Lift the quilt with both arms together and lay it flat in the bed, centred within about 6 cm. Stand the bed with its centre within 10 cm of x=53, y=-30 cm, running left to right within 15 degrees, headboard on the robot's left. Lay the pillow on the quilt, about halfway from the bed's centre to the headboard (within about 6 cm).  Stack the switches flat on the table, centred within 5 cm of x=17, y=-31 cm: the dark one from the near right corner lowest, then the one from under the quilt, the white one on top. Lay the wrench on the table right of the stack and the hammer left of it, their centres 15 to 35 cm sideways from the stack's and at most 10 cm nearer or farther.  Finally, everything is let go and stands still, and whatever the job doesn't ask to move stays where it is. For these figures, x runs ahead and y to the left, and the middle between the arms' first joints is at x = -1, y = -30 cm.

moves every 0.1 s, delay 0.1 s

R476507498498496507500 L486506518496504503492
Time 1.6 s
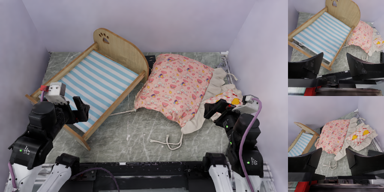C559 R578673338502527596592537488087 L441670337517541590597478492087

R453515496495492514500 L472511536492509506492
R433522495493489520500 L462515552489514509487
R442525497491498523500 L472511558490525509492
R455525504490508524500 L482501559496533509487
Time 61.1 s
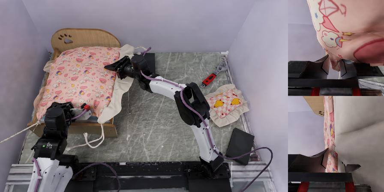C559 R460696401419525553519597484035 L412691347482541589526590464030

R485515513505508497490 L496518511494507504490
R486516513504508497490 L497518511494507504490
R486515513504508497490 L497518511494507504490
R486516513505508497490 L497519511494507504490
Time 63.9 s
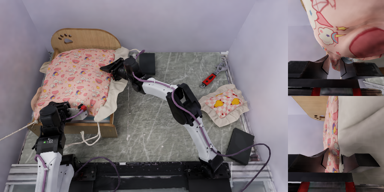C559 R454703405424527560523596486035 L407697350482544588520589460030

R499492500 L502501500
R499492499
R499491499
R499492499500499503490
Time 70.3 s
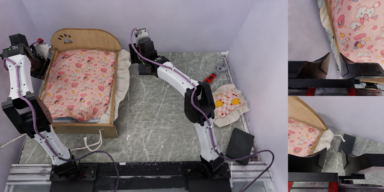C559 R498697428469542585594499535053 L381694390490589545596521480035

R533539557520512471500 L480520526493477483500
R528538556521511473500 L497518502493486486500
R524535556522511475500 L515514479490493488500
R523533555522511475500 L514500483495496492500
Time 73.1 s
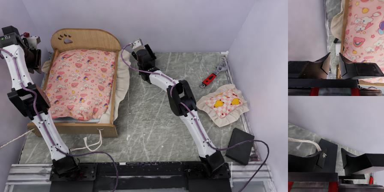C559 R512721454500521598584448511053 L374699399495592538600504503032

hold
hold
hold
L501498499
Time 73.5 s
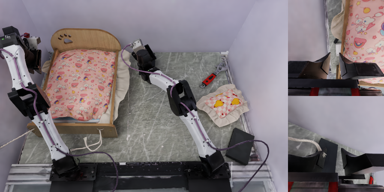C559 R512721454500522598584447511053 L373699400495593537600505503032

hold
hold
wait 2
R488506501499498498500 L513507504505503497500
R477512501497495496500 L526514508510505495500
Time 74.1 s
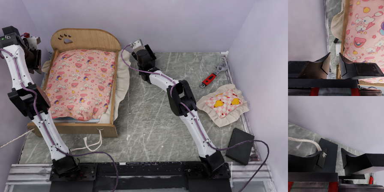C559 R512721454500522598584447511053 L373700400495593537600504503032

R478511502497496496500 L525510508510505495500
R473514500496494494500 L517488517515504499500
R471513499495493494500 L507472526518502502500
R478515502497495495500 L508478517513502500500
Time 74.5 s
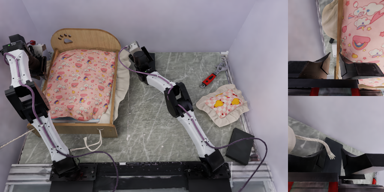C559 R506727455498525597583446516053 L378708398500593537600500501031

R487522503498496496500 L509484509508501499500
R496528501498498496500 L510486506506501499500
R499528501499499497500 L508486504505501499500
R504513502498499498500 L506489503504501499500
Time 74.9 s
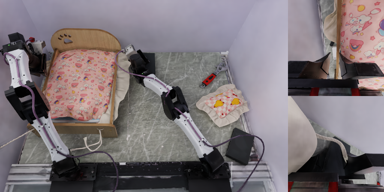C559 R502735455495528596581445520053 L379705401500590543600500500031

R511511502494499498500 L503494502
R514511501492499497500
R513511499490499497500 L500504499
R518511499489500497500 L499505498
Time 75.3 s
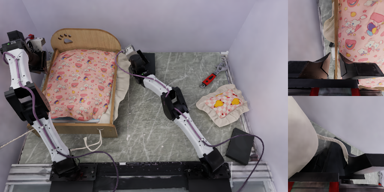C559 R501735456494527596581445520052 L380702402501589546600500499031

R522511498488501497500 L499505498
R529512496485501496500 L499504498
R535512495481502495500 L499503499
R542513492478501494500 L499502500
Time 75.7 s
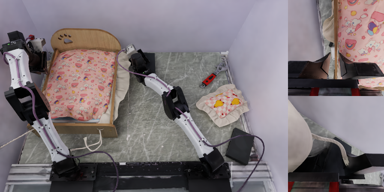C559 R502735456492531595582448524052 L380702401501589546600499499031

R546512489476501493500 L499502500
R550513487475501492500 L499502500
R553513485475501492500 L499502500
R552513483476501492500 L499502500
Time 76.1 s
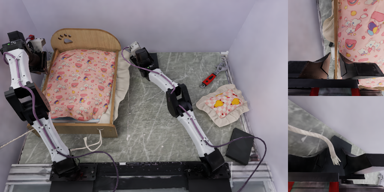C559 R508736455490544589581452534052 L380702401501589546600499499031

R551513482476500492500 L499502500
R551513480477500492500 L499502500
R551512479478499493500
R551512477479499492500 L499502500
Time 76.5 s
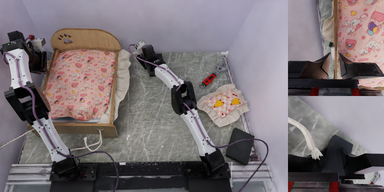C559 R517736453489557582579456542052 L380702401501589546600499499031

R551513476479498493500
R550512476483498493500
R548512475486498494500
R548512474489498495500
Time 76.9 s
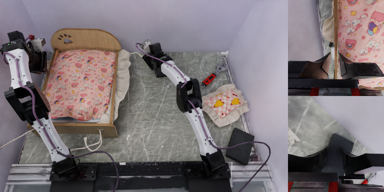C559 R526736450488565575577459548053 L380702401501589546600499499031

R547511477491498496500
R545511479493497496500
R545511480493497496500
R545511480493497496500
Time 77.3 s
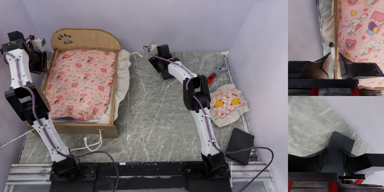C559 R535736445486567573575459552053 L380703401501589546600499499031

R545511480493497496500
R546511479493497496500
R545511479493497496500 L499498500
R538511481493498496500
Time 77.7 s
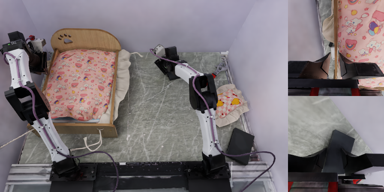C559 R543736442483567572572459556053 L380703401501589545600499499031

R534511482493498496500
R530510483493499497500
R529510482493499497500
R529510482493499497500
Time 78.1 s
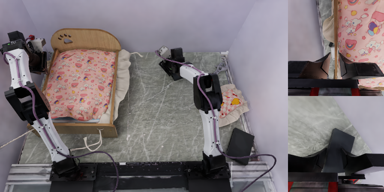C559 R548736440480567572570459558053 L380703401501589545600499499031

R529510482493500496500
R528511482492500496500
R528511483492501496500
R528510482492501496500
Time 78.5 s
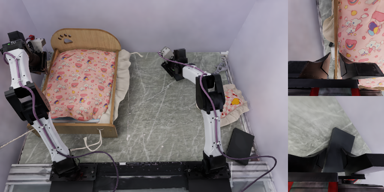C559 R550736439478567571569459560053 L380703401501589545600499499031

R527511483492502496500
R525510484492502496500
R523510485492502497500
R521510485492503497500
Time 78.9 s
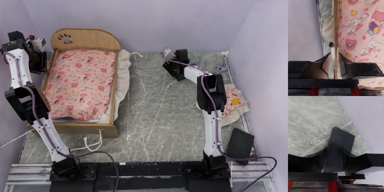C559 R552736439477567571568458561053 L380703401501589545600499499031

R521510485492503497500
R522510485492503496500
R520510485493503497500
R515510487493502497500
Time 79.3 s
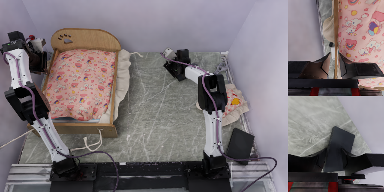C559 R554736438478568570568459561053 L380703401501589545600499499031

R509510489494502498500
R505510490495502498500
R504509492495501498500
R504509492496501498500
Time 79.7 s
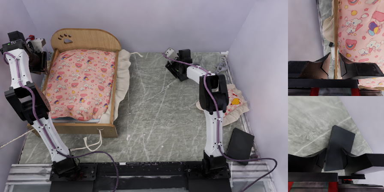C559 R556736437479569570568459561053 L380703401501589545600499499031

R503508493496501499500
R502508494496501500500
R501508495497501500500
R501508496497501500500
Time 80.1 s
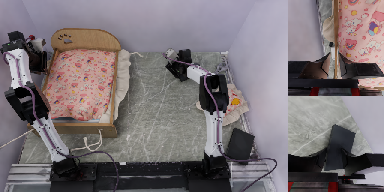C559 R557737436480570569568458561053 L380703401501589545600499499031

R501507496
R501508496
R501507496
R501507496
R501507496
R501507496
R501507496
R500507496
R499493494
R498479492
R508475500497499509474
R516470514498496518474
